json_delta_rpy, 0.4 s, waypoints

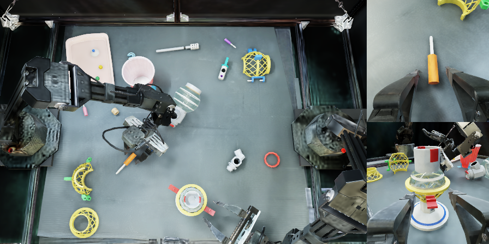R -225 -98 90, 56 82 8, 83 -56 1, 45. L -60 138 13, -60 54 -59, 66 75 1, 34. Camera -207 -15 934, 27 -1 -96, 0 -100 1

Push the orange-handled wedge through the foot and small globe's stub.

{"right": {"position": {"x": 0.2, "y": 0.2, "z": 0.0}, "grip": 0.74}, "left": {"position": {"x": -1.4, "y": 0.8, "z": -1.8}, "rotation": {"roll": 0.3, "pitch": 0.1, "yaw": -0.2}, "grip": 0.49}}
